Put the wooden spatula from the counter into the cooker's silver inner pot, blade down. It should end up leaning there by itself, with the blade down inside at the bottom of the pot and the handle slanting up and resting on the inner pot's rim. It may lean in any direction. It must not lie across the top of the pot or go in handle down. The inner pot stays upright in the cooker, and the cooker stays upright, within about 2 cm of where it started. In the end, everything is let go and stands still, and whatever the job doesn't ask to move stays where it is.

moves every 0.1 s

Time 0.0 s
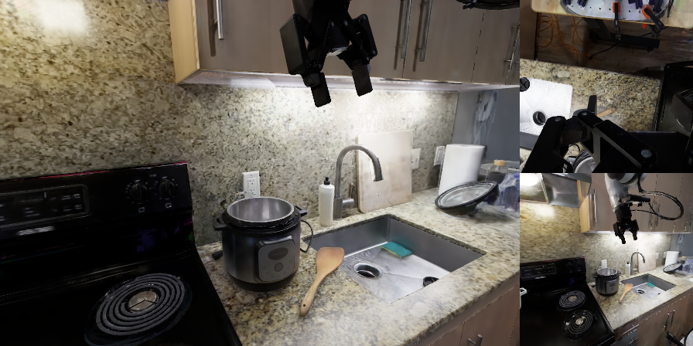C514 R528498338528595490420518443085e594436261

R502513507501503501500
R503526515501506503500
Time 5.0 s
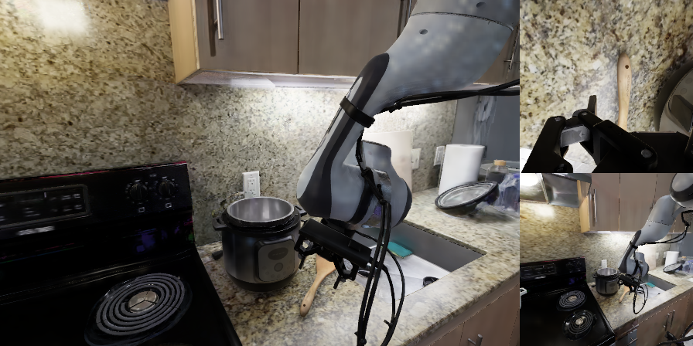C514 R531600382477597512416474547085e577450314

R499499506
R499499505
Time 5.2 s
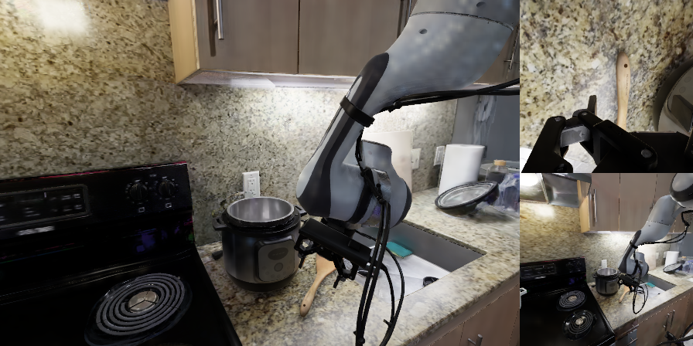C514 R531600383477596513416473547085e577450314

R499500504
R499501503
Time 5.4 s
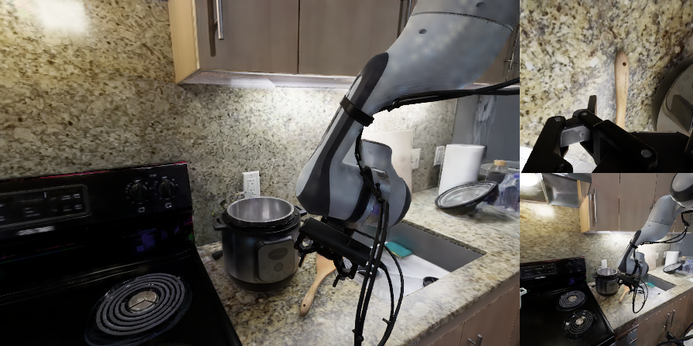C514 R530599383476596513416473547085e578450314

hold
hold
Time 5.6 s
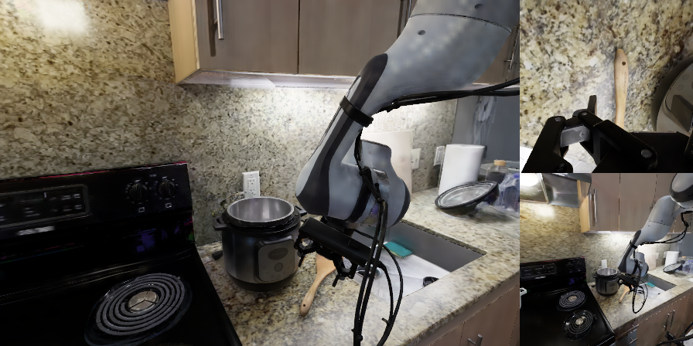C514 R530600384476596513416473547085e578451315

hold
hold
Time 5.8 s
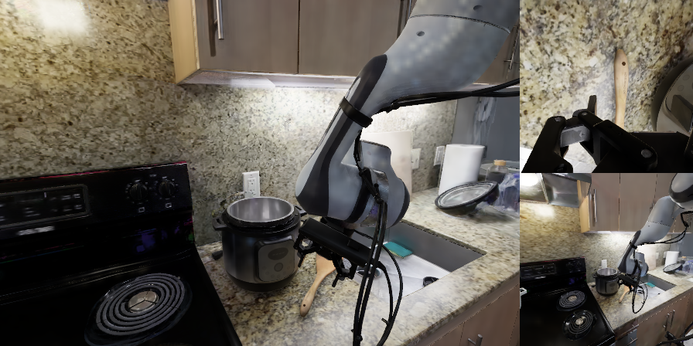C514 R530600384476596513416473547085e577451315

hold
hold
R499509501500500500485
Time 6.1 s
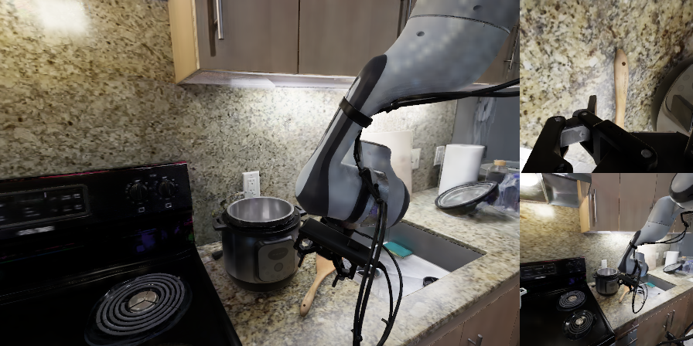C514 R530600384476596513416473547084e577451315

R498520503500500500485
R496531505500500500472
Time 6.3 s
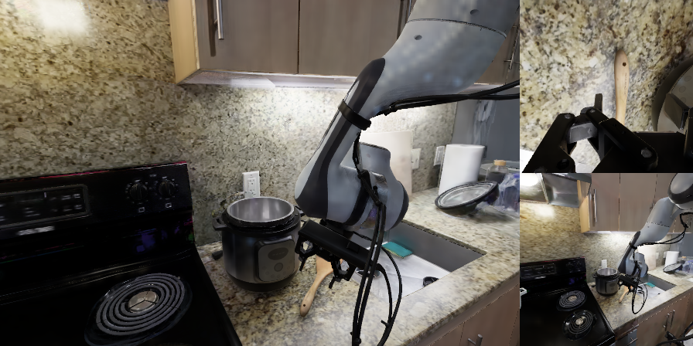C514 R530602384476596514416473547072e577452317

R495537506500500500482
R495534507500500500485
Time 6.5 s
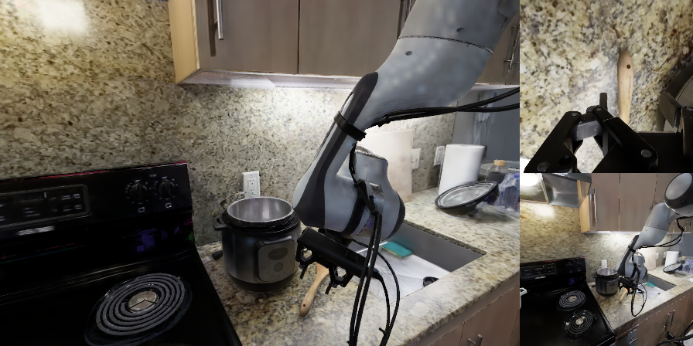C514 R530607384476596514416473547060e576455321

R494530507500500500481
R494524507500500500490
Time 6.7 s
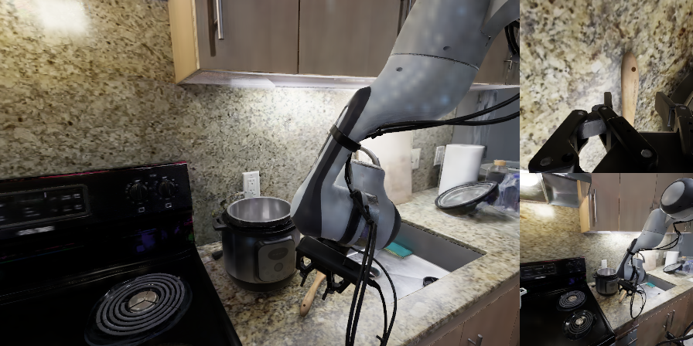C514 R529611385477596513416473547050e576459324

R494519506500500501490
R494515505
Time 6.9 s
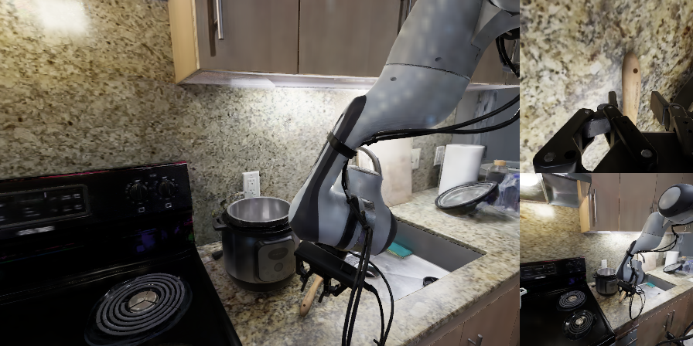C514 R528614385476596513416473547045e575461327

R495513504
R496512504
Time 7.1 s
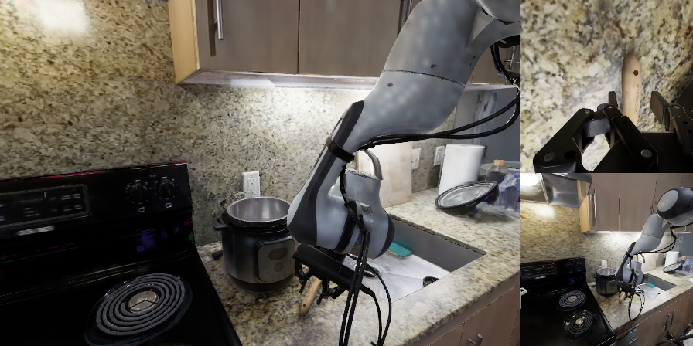C514 R528616386476596513416472547045e575463328

R497509503
R497508502
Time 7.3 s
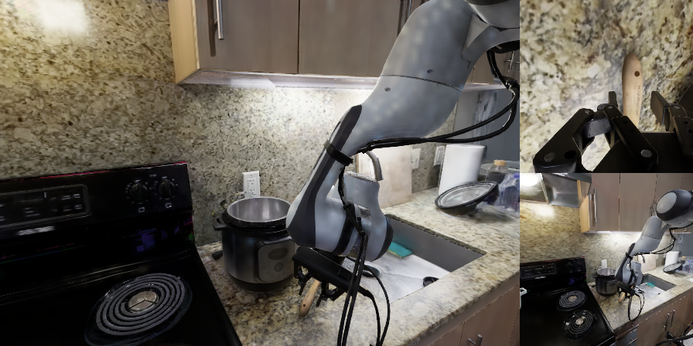C514 R527617386476596513416472547045e575464329

R497508502
R498506502500499500494
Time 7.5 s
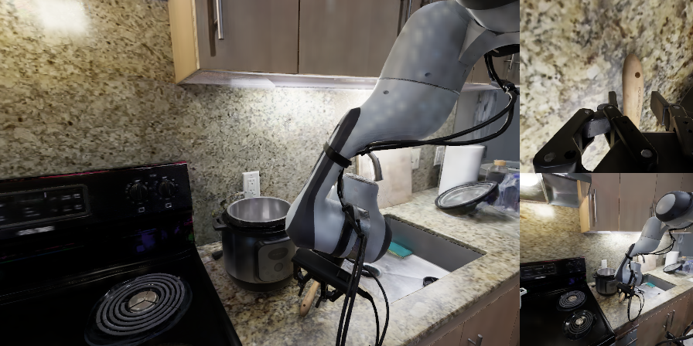C514 R527618386476596513416472547044e575465330

R498505502500499500494
R499503502500499499460
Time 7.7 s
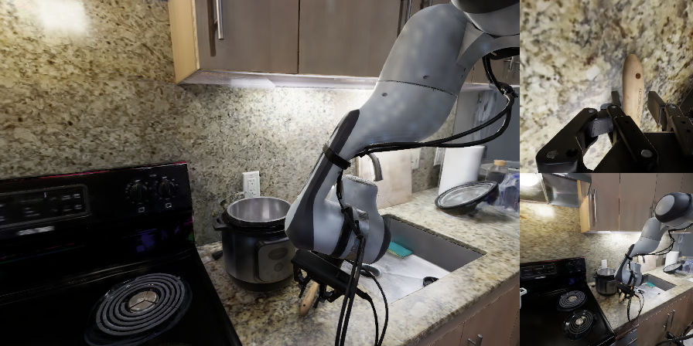C514 R527619386476596513416472547038e575466331

R500502501500499499461
R500501501500499499464
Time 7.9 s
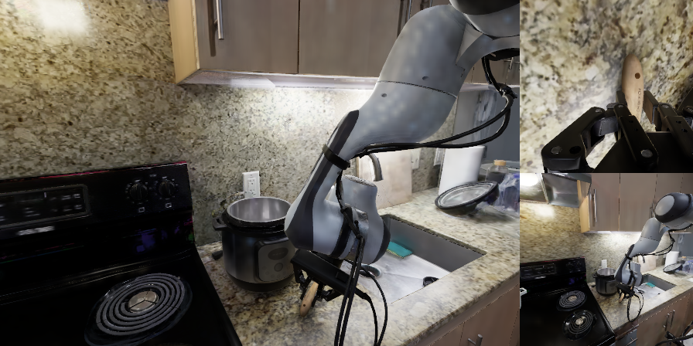C514 R527619387476596513416472547025e575466331

R500501500500499499473
R500501500500499499477
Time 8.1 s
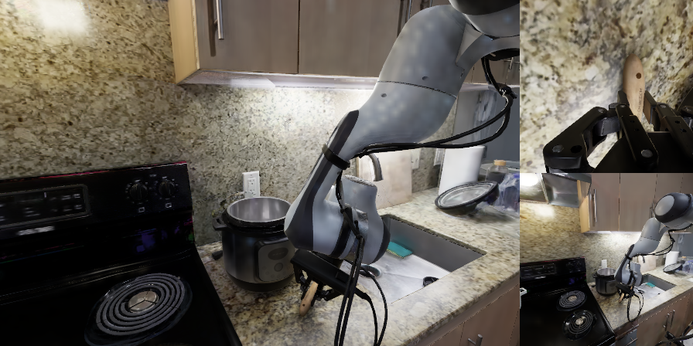C514 R527619387476596513416472547023e574466331

R500501500500499499477
R501501500500499499477
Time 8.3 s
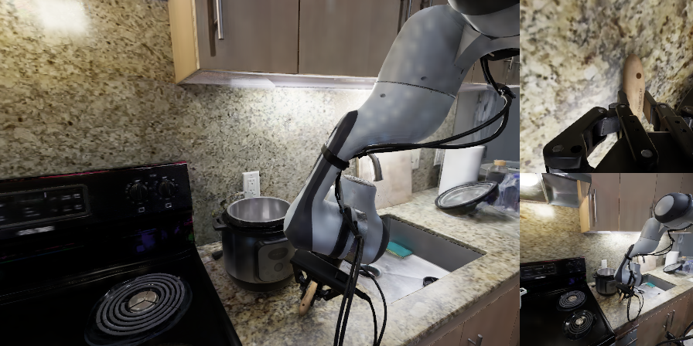C514 R526619387476596513416472547023e574466331

hold
R502501499
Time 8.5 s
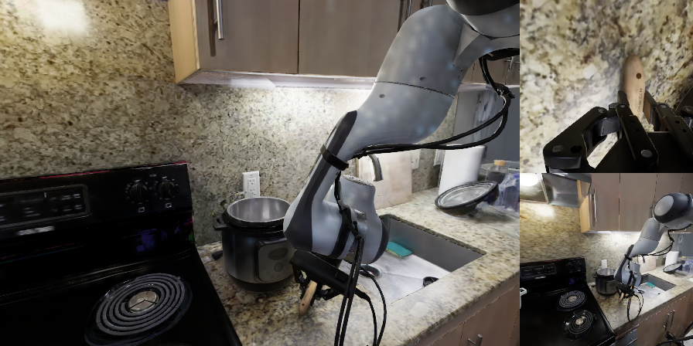C514 R526619387476596514415473546023e574466330

R502501498
R502501498
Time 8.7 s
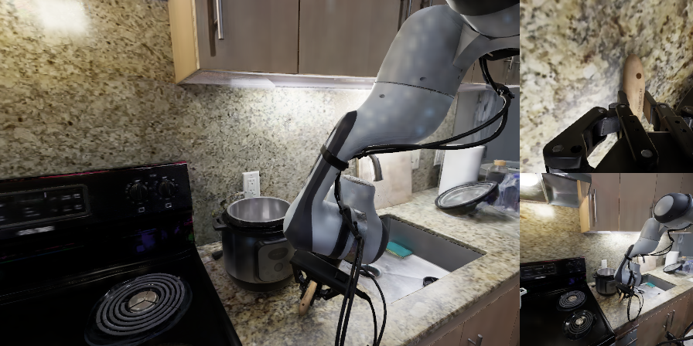C514 R526619387476596514415473546023e574466330

R502501498
R502501498
R502501498
R502501498
R502501497
R501501497
R501501497
R501501497
R501501497
R501501497
R501501497
R501501497
R501501497
R503486495499501501490
R504472493500502501490
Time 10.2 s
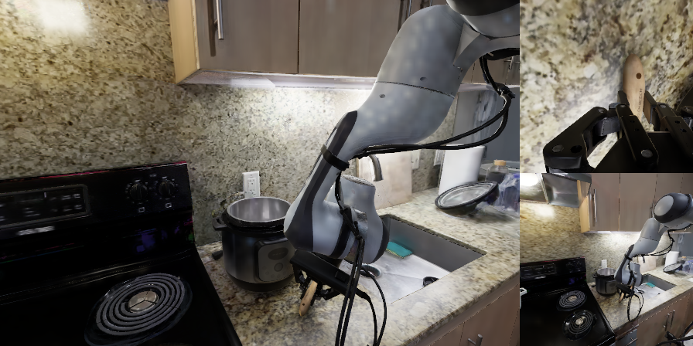C514 R527619387476596513416473547023e574465330

R508450490500503502490
R510429488501503503490
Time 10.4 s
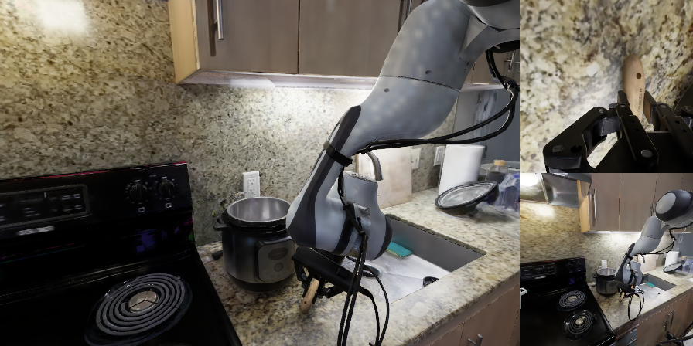C514 R528615387476596513417473548023e575462328

R509413486502503504490
R507427486503502504490
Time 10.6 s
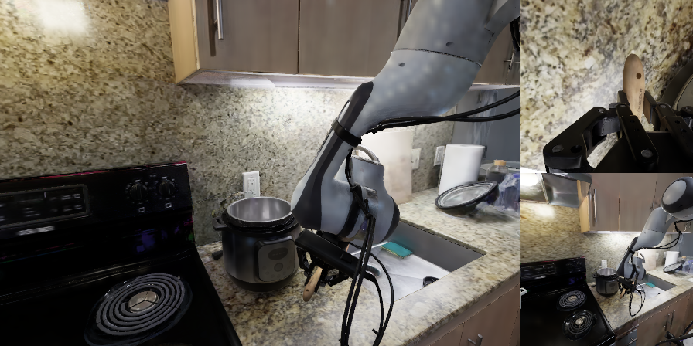C514 R529606386474596513418471549023e578456322

R507425483503502504490
R502425481503501505490
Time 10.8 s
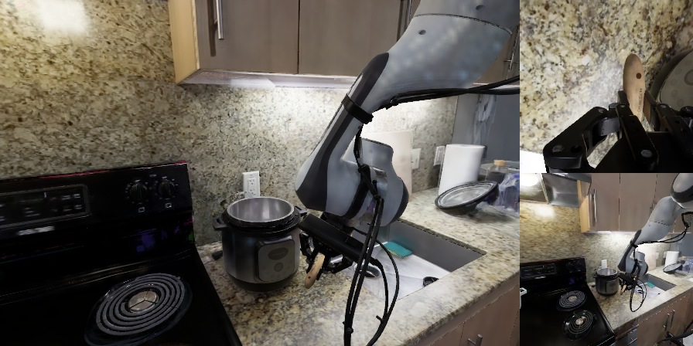C514 R529597385473595514419469550023e580450314

R498420481503501506490
R487415482503500507490
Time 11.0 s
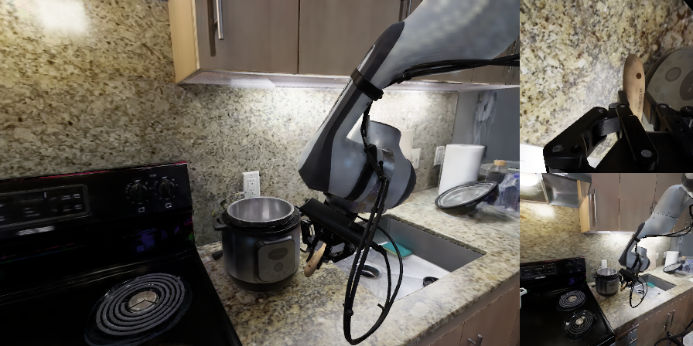C514 R528587383470594514421467551023e582445306

R479414482503499507490
R484436485503498505490
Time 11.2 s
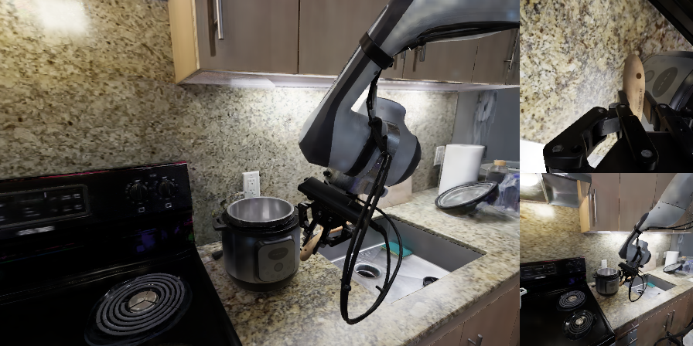C514 R525576382466593514422464551023e583441296

R491459488503499503490
R499480491
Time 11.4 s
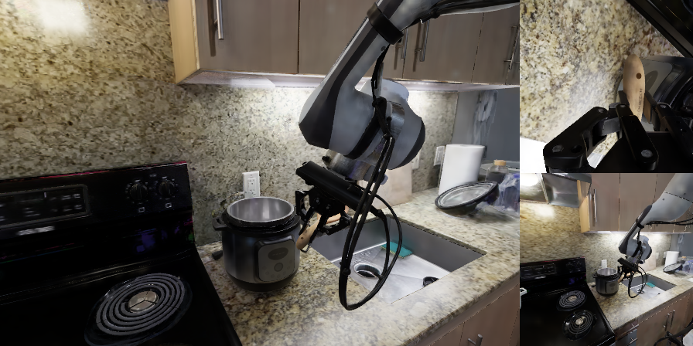C514 R524570381465592515422462550023e583439290

R501492493
R500495495
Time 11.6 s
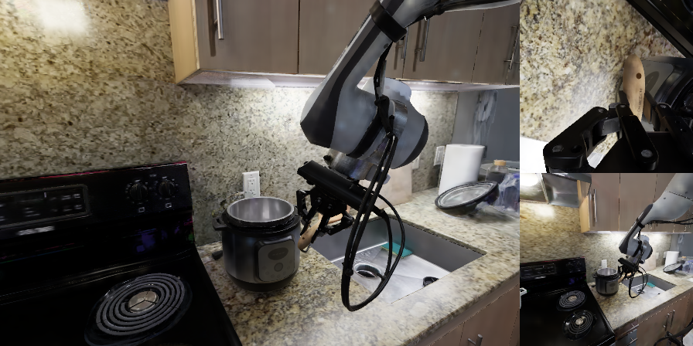C514 R524570380465592514422463550023e583438289

R499494497
R498492499
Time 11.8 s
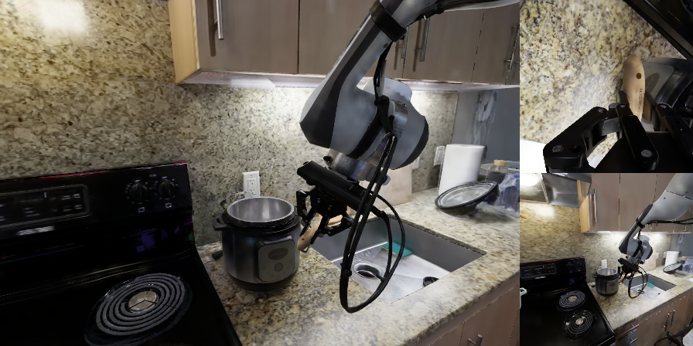C514 R524570379464592514423462551023e583438289

R500493500503499500490
R501495501
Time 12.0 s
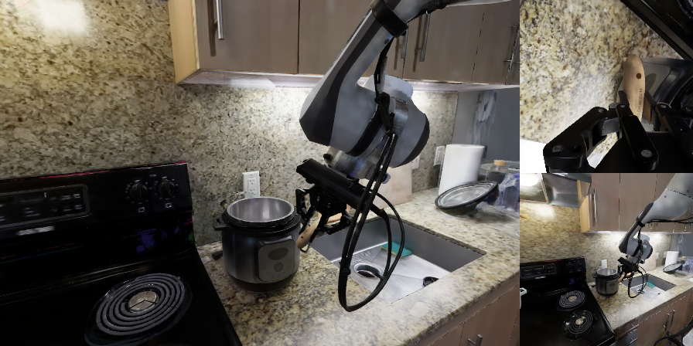C514 R523569379464592515423461550023e583438287

R502498501
R502500502
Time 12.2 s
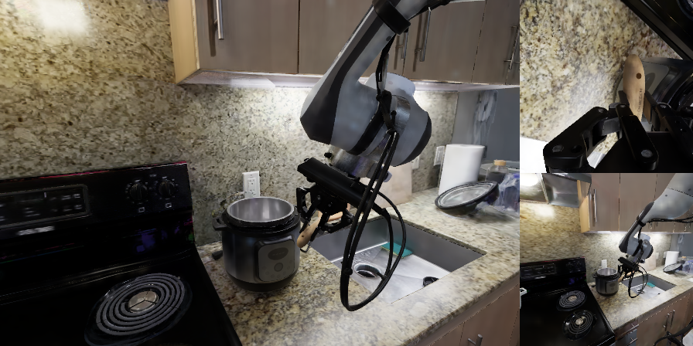C514 R524568379464592516422461549023e583438287

R501502502
R500502502
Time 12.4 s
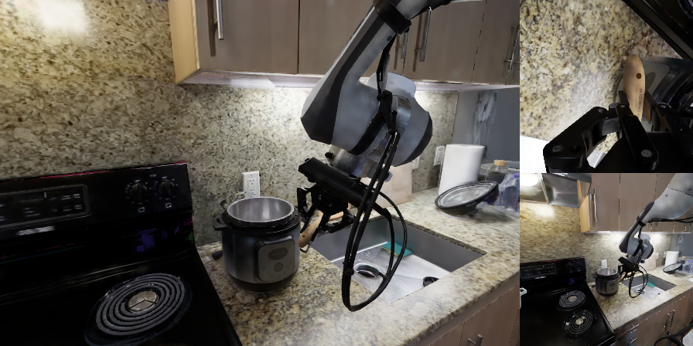C514 R524568379464592516422461549023e584438286

R499502502
R498502501
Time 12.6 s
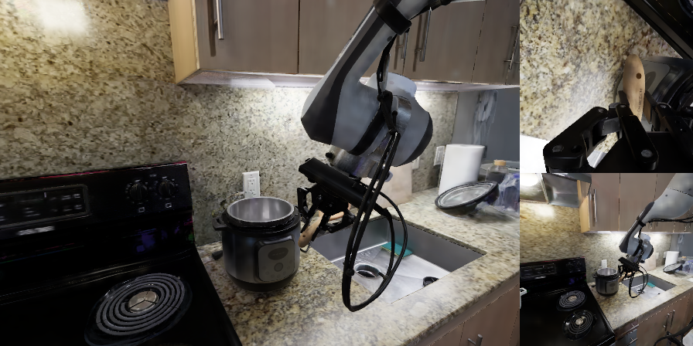C514 R524568379464592516422461549023e583438286

R498502501
R498502501
R498502501
R499502501
R483488500499501503490
R468474500498501505490
R450460500497501508490
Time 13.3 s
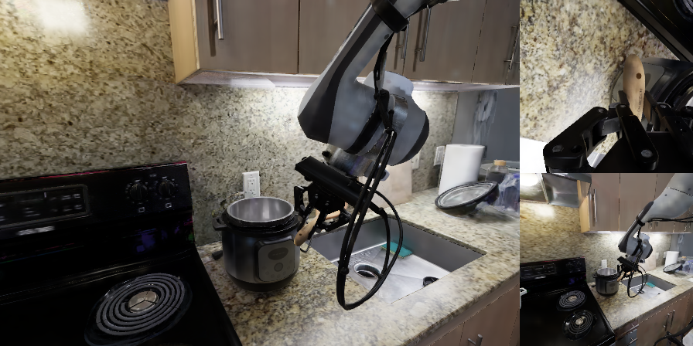C514 R520566379463591517423460549023e583438286

R438451499495501510490
R439452498494501511490
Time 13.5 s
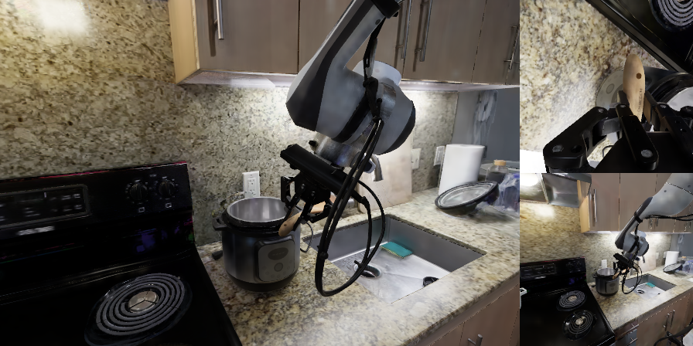C514 R511560379459590516424457549023e583438285

R444457497493501510490
R450463497493502509490
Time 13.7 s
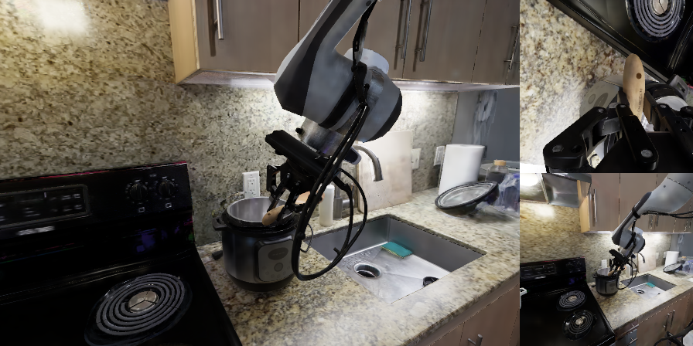C514 R503554379455588514426454549023e582438284

R465474497494502506490
R464476498493502506490
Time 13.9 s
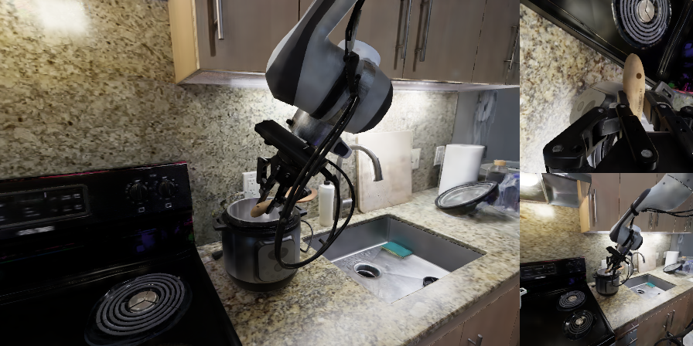C514 R498551379452587513428452550023e582438284

R461477498492501507490
R454475499491501508490
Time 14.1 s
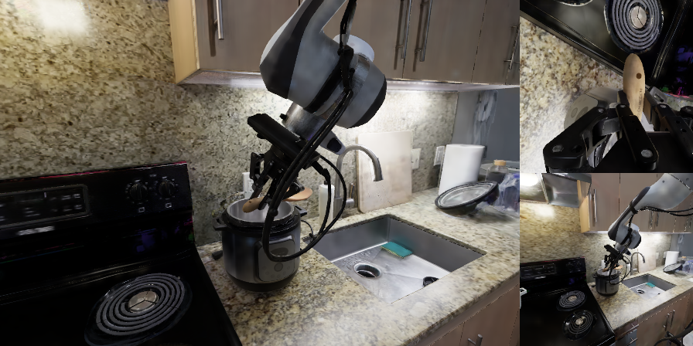C514 R494548378450586512429451551023e582438285

R462480500492501507490
R459482502491502508490
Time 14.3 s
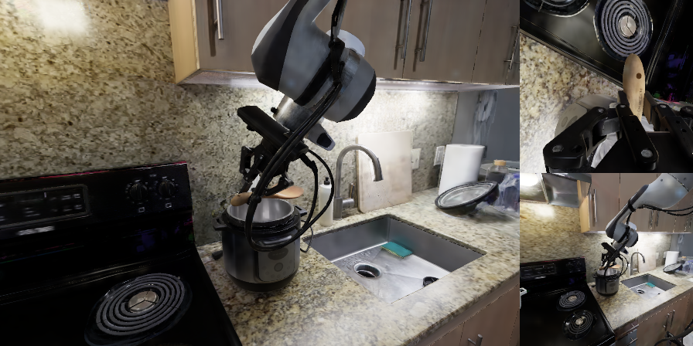C514 R488545378447584510431450552023e581438286

R457482504489502510490
R451480505488502511490
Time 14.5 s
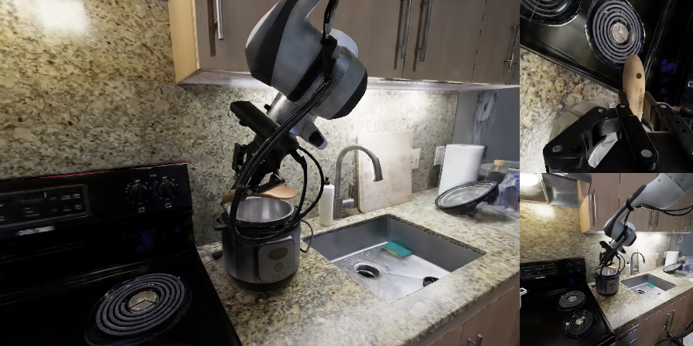C514 R483543379444582508433449554023e581439288

R460484505490502509490
R464490512487503512490
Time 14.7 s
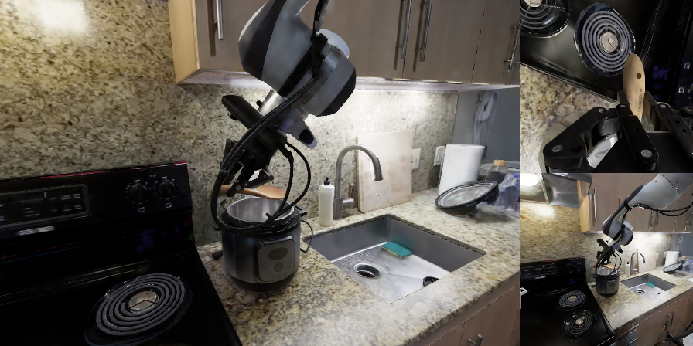C514 R478541379440580506436448557023e580440291

R468496518483504516490
R480507527480504519490
